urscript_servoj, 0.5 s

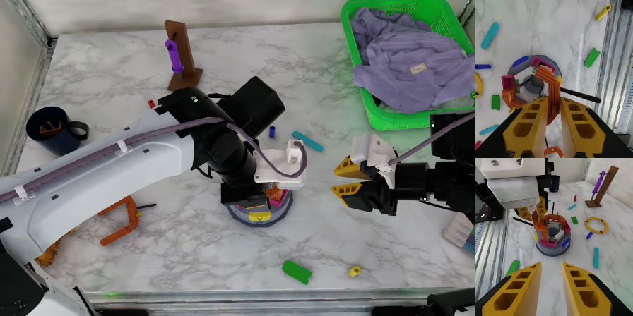R joints 9 61 37 -31 -52 -49, 222 -139 153, 24 83 -51, 96 -28 0, 26. L joints -48 100 85 -61 12 38, 215 -2 131, -3 -31 -95, -100 -2 4, 15. Camera -4 8 696, 45 4 -89, -1 -100 -5
servoj([0.1630, 1.0678, 0.6522, -0.5485, -0.9070, -0.8624]) # right
rq_move(183) # right
servoj([-0.8464, 1.7519, 1.4799, -1.0703, 0.2136, 0.6568]) # left
rq_move(215) # left

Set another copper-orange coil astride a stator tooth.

rq_move(184) # right
servoj([-0.8492, 1.7181, 1.2631, -0.8359, 0.2047, 0.6575]) # left
rq_move(255) # left
